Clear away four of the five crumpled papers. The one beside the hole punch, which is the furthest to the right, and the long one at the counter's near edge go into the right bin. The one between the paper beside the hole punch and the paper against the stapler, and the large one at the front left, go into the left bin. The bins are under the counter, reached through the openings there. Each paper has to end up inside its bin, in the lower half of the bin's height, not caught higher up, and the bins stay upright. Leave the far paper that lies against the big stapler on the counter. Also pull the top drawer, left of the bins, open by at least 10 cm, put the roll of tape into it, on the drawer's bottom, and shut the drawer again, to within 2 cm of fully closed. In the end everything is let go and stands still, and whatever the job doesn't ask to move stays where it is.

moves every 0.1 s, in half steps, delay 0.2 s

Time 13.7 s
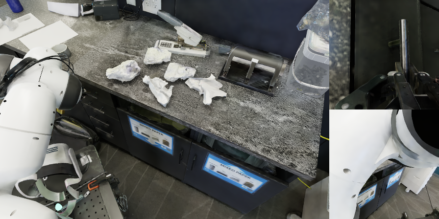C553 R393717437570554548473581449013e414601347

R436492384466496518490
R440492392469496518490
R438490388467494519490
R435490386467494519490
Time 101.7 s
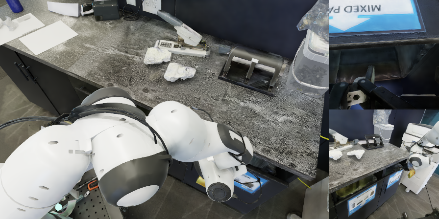C553 R558717354525571566410491543088e475579297

R396360498469500521500
R402360513470502516500
R407362522470504514500
R411366536471504509500
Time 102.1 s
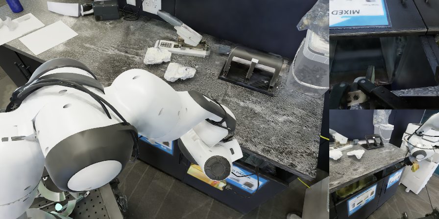C553 R544698355516582555410489542088e460563296

R414370547472506505500
R417380560472508499500
R420388568473510495500
R430408569477510490500
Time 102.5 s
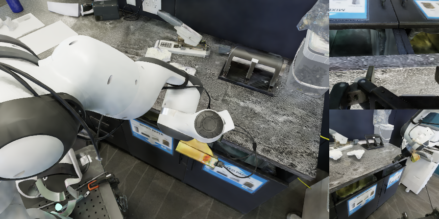C553 R533682362512589544409492541088e446552295

R443426567481510489500
R452440562485512487500
R474460539491512489500
R476464543490512487500
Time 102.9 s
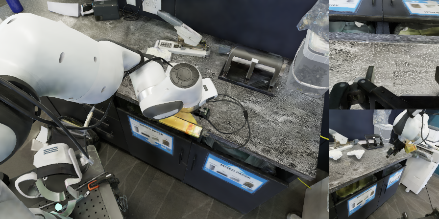C553 R520668375516593532409502542088e435546293

R475466550492512482500
R468462565490512478500
R473468556494510482500
R473472562496510480500
